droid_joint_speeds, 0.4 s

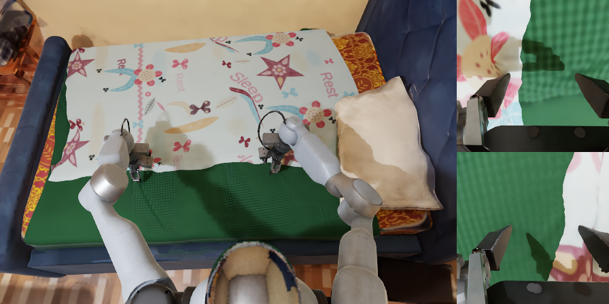R joints -2 73 -37 47 -11 -20 -74, 589 -72 253, -3 24 -97, 100 6 -2, 83. L joints 156 55 -58 -37 -48 -12 54, 554 513 240, -4 4 -100, -100 -5 3, 83. Camera 6 -2 1519, 46 8 -89, 3 -100 -8

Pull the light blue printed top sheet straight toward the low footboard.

[0.00, 0.01, -0.06, -0.04, 0.06, 0.02, 0.05, 0.15, 0.04, 0.01, -0.01, 0.03, -0.01, -0.01, -0.01, 0.15]
